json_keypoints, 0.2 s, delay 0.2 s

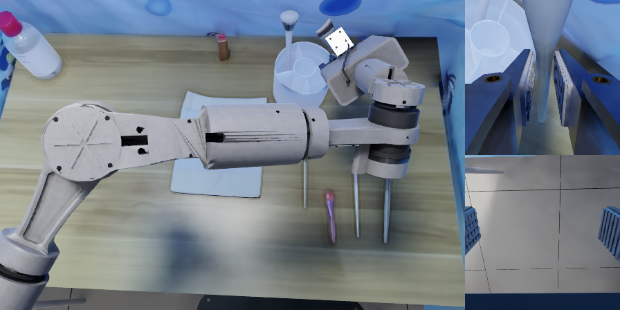R 394 -415 131, -1 2 -100, 100 -3 -1, 81. L 627 -49 191, 64 -3 -77, 45 -80 40, 14. Camera 235 92 768, 33 7 -94, 6 -100 -5
{"right": {"points": [394.6, -417.7, 250.9, 343.2, -413.6, 131.4, 443.8, -416.1, 130.4]}, "left": {"points": [550.3, -45.7, 282.8, 635.1, -62.4, 197.8, 619.6, -34.9, 183.9]}}

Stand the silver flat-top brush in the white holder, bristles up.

{"right": {"points": [394.8, -417.6, 251.1, 343.4, -413.5, 131.6, 444.0, -416.0, 130.7]}, "left": {"points": [557.8, -30.6, 283.5, 653.0, -43.7, 210.9, 648.4, -25.3, 204.4]}}
